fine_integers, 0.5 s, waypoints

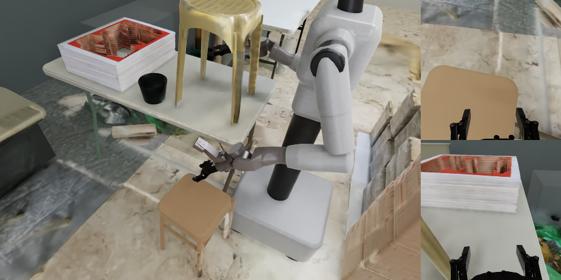R 570 -235 868, 95 16 -27, 16 -99 0, 70. L 336 331 587, 67 3 -74, 10 -99 5, 69. Camera 2 953 1483, 30 -65 -70, -89 -46 5
57049,-23484,86837,-24160,-1936,-18372,7020,33570,33052,58715,29114,1683,11317,6912

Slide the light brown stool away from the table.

57049,-23484,86837,-24160,-1936,-18372,7020,16746,28997,48908,30382,4096,9457,7020
